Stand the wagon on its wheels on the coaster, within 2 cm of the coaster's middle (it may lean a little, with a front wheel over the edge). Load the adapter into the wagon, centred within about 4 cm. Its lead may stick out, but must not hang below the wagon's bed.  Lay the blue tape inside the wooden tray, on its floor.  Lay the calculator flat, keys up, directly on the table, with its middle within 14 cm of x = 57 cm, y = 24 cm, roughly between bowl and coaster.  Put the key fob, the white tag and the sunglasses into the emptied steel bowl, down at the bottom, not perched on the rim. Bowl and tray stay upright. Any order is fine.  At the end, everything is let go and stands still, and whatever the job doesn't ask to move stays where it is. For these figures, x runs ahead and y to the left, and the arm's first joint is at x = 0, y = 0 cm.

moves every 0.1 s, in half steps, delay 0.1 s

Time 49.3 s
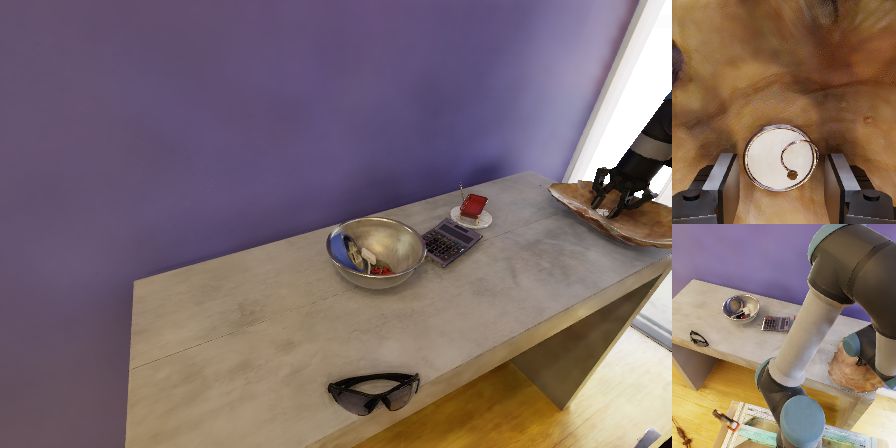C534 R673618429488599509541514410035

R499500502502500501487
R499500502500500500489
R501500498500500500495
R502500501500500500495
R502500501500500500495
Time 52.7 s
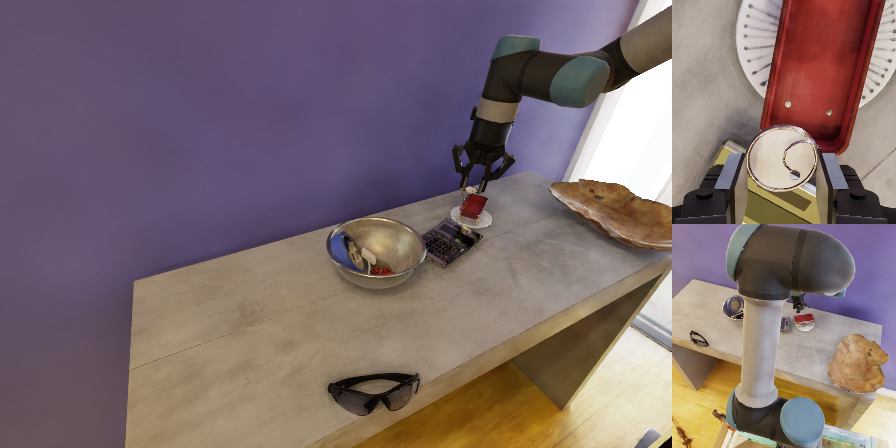C534 R574596417494600500594506467028

R286520340502444492490
R321520341502450492490
R357518355502460494490
R397516383501470496490
R438512423501482498490
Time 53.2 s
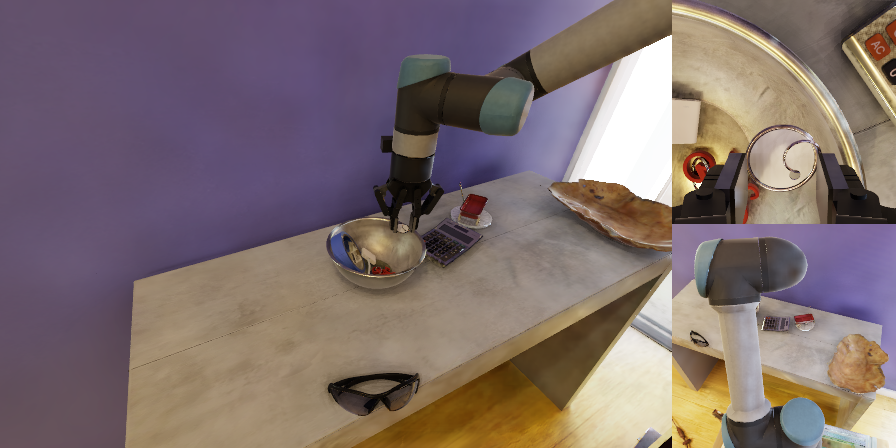C534 R531599384499600500600501506028

R474506466501492498490
R494504492
hold
R501504498
hold
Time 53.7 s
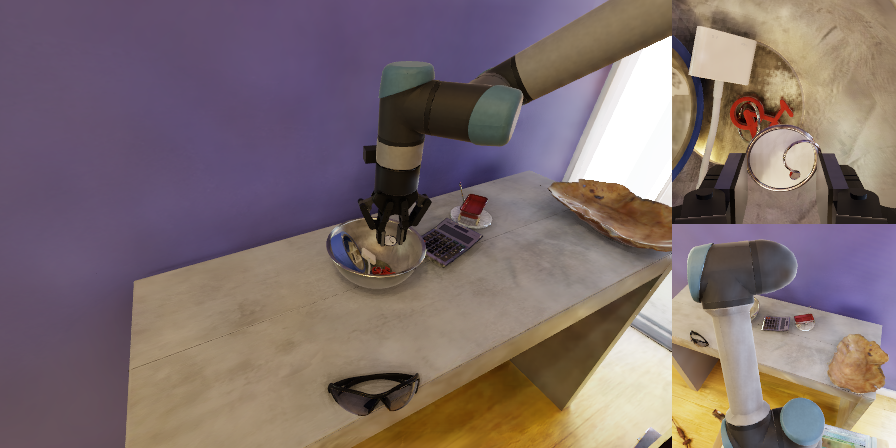C534 R526600377500600500599500511028

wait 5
R501512498
R501524498
R501532498
R502532499
R502528499
R502526499
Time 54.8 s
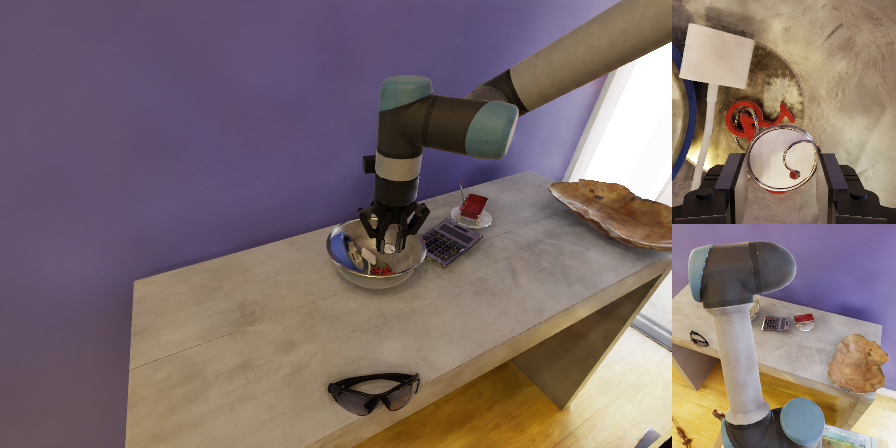C534 R526605377500600500599500512028

R501522498
R502522499
R502520499
R502518499
R502516499
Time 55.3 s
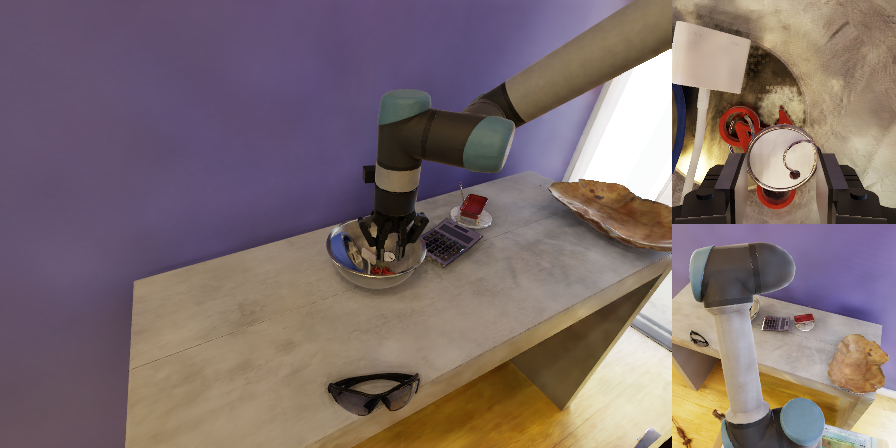C534 R526610377500600500599500512028

R502514499
R502514499
R502512501
R502510499
R502510499
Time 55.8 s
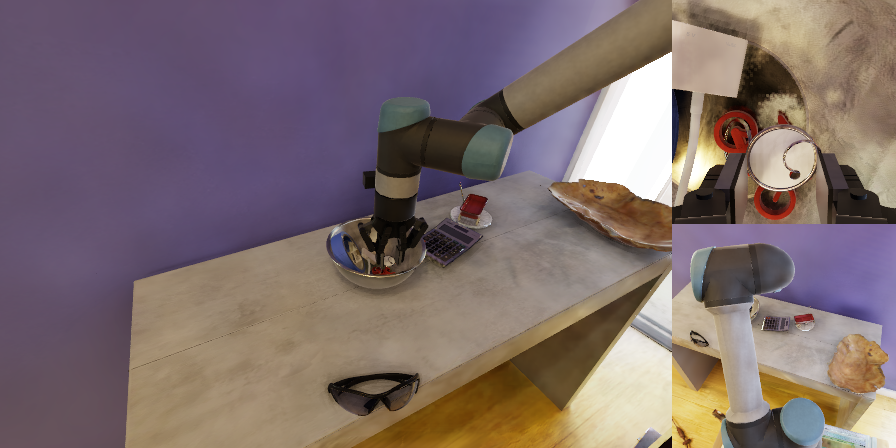C534 R526613376500600500599500512028

R502508499
R500506500
hold
R500500500500500500514
R502500501500500500508
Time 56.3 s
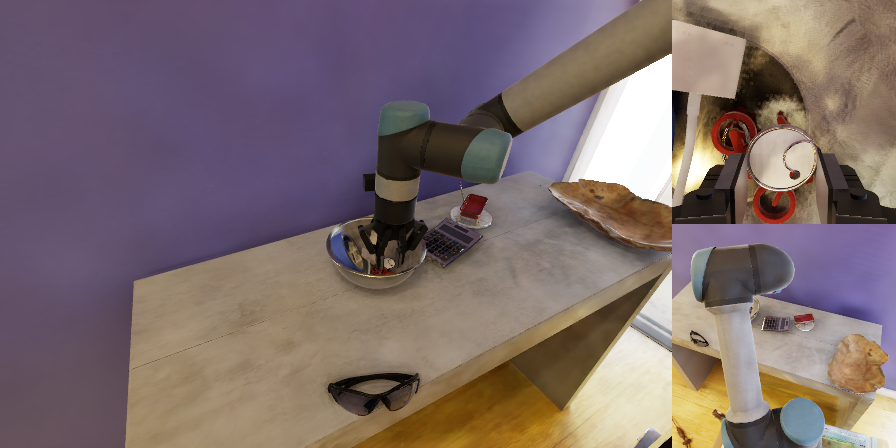C534 R526614376500600500599500512028

R502500501500500500508
hold
hold
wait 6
R499486502
R499474502
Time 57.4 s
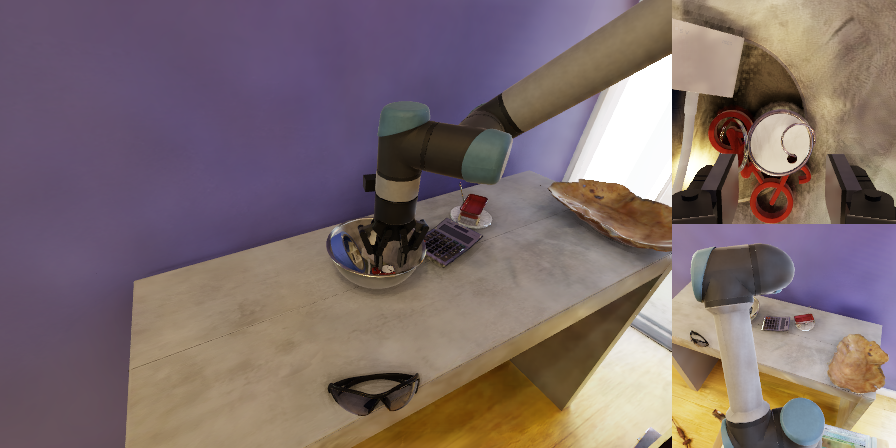C534 R527614376500600500599500512036

R499476502
R498488501
R498496501
R498496501
R498496501
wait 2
R489490501500500516500
R479482502497502532500
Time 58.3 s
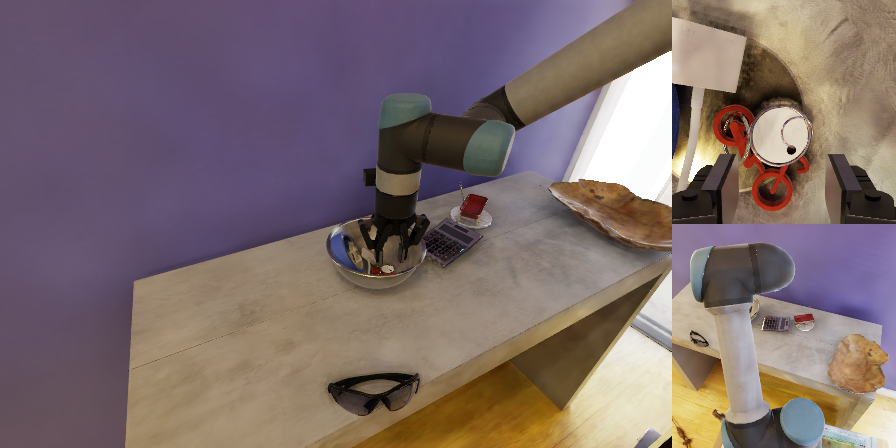C534 R526611376500600500599500512036

R472476503496502545500
R472476505496504545500
R474476503496504545500
R474476503496504545500
R475478501494502544505
